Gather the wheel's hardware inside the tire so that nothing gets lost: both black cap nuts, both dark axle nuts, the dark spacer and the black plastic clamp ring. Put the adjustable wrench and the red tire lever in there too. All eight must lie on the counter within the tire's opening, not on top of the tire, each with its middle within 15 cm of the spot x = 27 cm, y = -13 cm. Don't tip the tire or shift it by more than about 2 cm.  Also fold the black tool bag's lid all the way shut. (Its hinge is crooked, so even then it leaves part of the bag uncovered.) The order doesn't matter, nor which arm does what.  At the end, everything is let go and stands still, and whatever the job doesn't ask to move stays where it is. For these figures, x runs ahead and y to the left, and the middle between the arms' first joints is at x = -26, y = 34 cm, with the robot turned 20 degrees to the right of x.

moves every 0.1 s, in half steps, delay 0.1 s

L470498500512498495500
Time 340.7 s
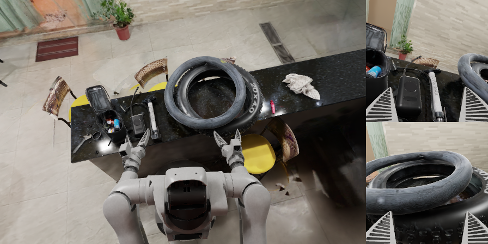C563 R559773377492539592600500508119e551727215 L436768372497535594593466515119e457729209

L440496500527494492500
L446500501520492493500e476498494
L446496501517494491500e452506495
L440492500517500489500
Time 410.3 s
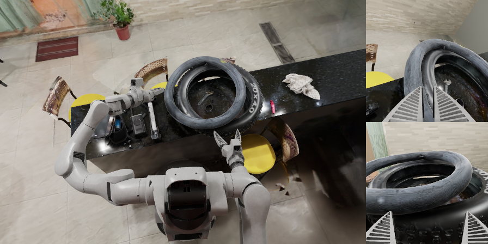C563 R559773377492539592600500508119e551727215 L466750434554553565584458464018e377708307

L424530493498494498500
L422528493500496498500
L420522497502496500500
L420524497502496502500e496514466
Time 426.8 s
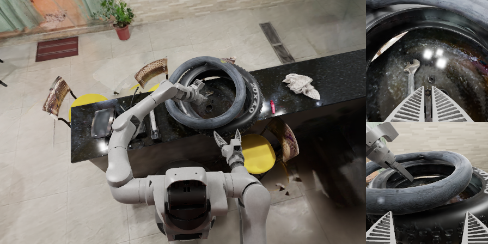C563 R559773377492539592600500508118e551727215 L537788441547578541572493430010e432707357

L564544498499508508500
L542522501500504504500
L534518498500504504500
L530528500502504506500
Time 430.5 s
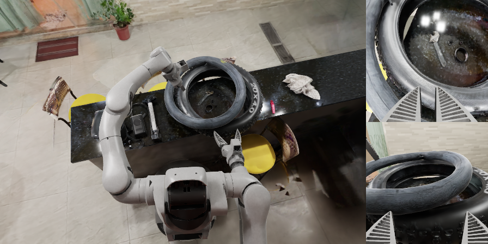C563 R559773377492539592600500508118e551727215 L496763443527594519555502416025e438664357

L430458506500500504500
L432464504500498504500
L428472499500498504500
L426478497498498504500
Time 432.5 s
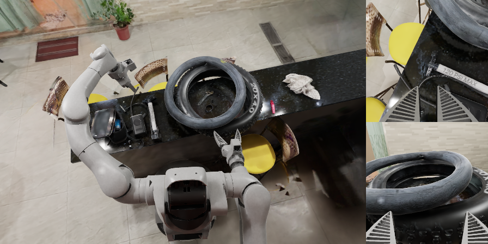C563 R559773377492539592600500508118e551727215 L422758437517597518563503422029e406655341

L425508489502494498500
L427508489504494498500
L423510489504494498500
L425510487504494498500
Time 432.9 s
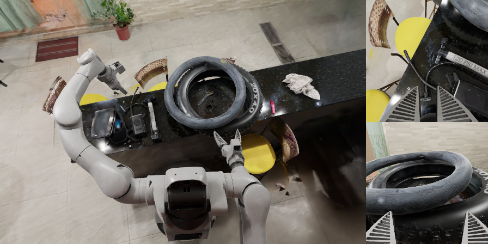C563 R559773377492539592600500508118e551727215 L407760435517596520565504424029e400657337

L425510489504494496500
L425510489506494496500
L423512487506492496500
L421512487506492498500
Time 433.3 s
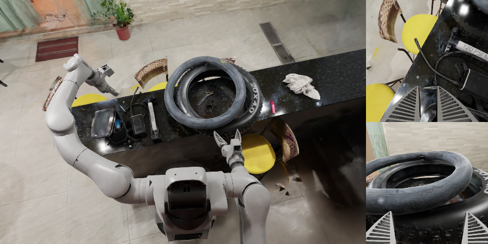C563 R559773377492539592600500508118e551727215 L395761433518595524568505427029e394659333

L421512489506492498500
L423514485506492496500
L423516483506492496500
L423518481506492496500
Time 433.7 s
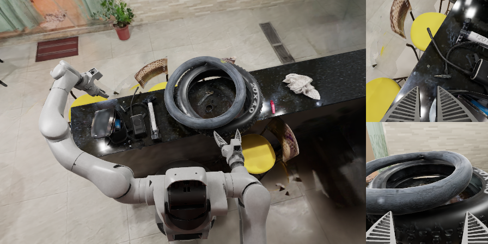C563 R559773377492539592600500508118e551727215 L379763431518594530572508431029e389663327

L427520477506492496500
L428524471506492496500
L428524471506492496500
L428528467506494494500
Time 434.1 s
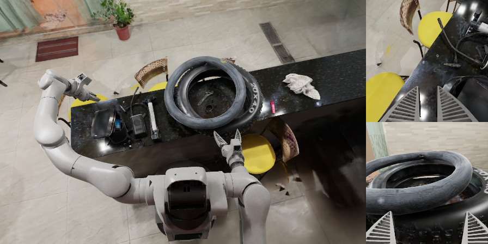C563 R559773377492539592600500508118e551727215 L365767427519592535575509435029e384667322

L432532462506494494500
L438534460504494492500
L449538457505494490500
L455544453505494490500
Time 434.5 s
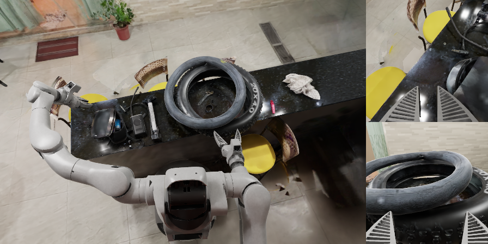C563 R559773377492539592600500508118e551727215 L353773420522589539578508437029e381672319

L459544449505494490500
L469548448505496490500
L477550446505498490500
L481546451503498492500
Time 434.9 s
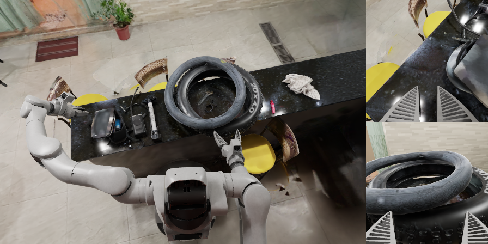C563 R559773377492539592600500508118e551727215 L348782410527586543579505439029e378678315

L486534463500498494500
L494528470500498494500
L496526472
L496524474502498496500
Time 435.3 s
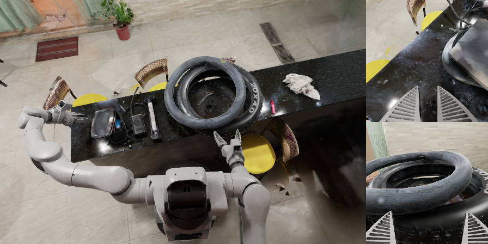C563 R559773377492539592600500508118e551727215 L346788404530585544580503440029e377681313

L499520480
L499518482e502504504
L501512486500500496500e503502510
L497486512506500498500
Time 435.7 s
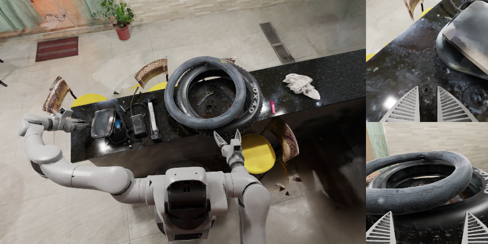C563 R559773377492539592600500508118e551727215 L346793399531584543580501441029e377683312

L500502498
L499510490
L499510490500500498500e501506508
L499508492e503506510
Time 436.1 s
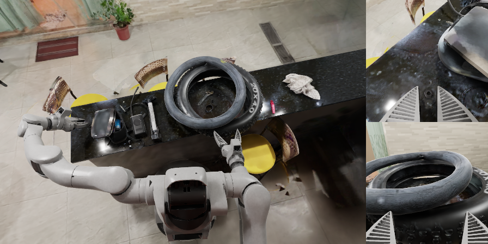C563 R559773377492539592600500508118e551727215 L346793399532583545581501441029e377683312

L498498502
L502498502
hold
hold
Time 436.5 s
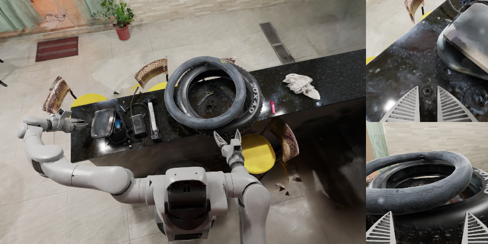C563 R559773377492539592600500508118e551727215 L346793399532583545580501441029e377684313

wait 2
L502504500
L502508502
L502510504
L500512504
L500512504
L502512504
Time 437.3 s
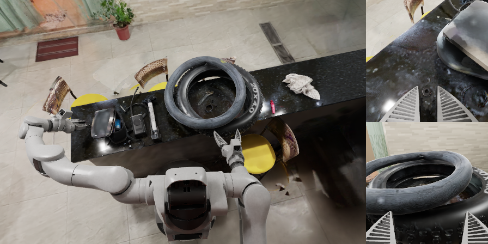C563 R559773377492539592600500508118e551727215 L346795399533583545580500440029e378685315

L500506506
L500504506e507504518
L502506506
L501500516
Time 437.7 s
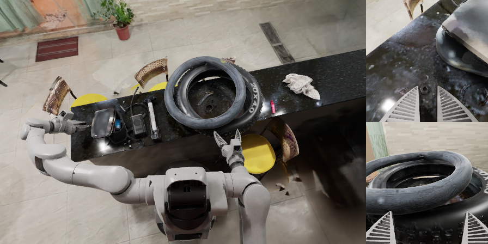C563 R559773377492539592600500508118e551727215 L347798398533583544581500441029e378686316

L501504512
L500510506
L502508506
L502510506
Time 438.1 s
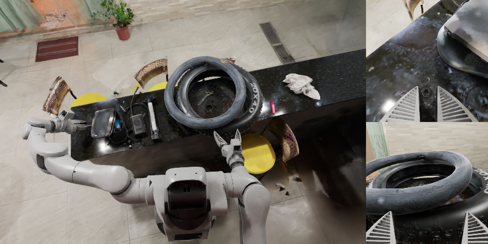C563 R559773377492539592600500508118e551727215 L347800400533583545580500441029e379688319

L501508508e509512519
L501510508e511514521
L501504512
L501506510
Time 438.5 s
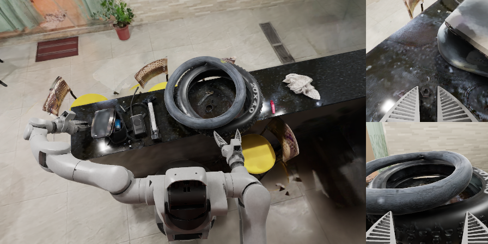C563 R559773377492539592600500508118e551727215 L348801401533583545580501440029e380690321

L500512504
L500512506
L502510506
L502510504
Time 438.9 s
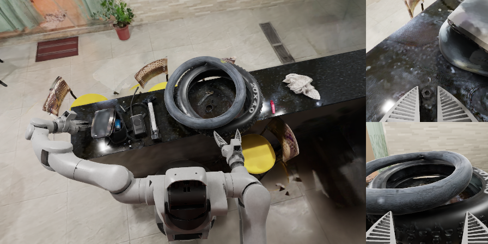C563 R559773377492539592600500508118e551727215 L348804401532583545580501441029e381691323

L502508506
L502506506
L502504504
L502500506
